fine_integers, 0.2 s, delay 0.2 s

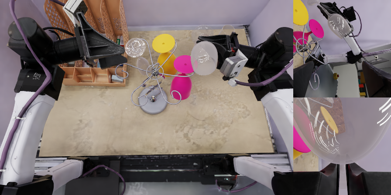R 389 -138 376, 29 96 -3, 43 -11 89, 9. L 313 100 439, 24 -97 0, -31 -8 95, 89. Camera 74 32 801, 31 1 -95, -2 -100 -1
38901,-13800,37583,-8033,-20162,-21083,869,31342,10026,43870,15908,-734,4438,8860

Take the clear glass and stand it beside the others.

40843,-19227,35258,-11334,-18432,-21468,0,34913,12919,41785,15960,-2449,6376,8880
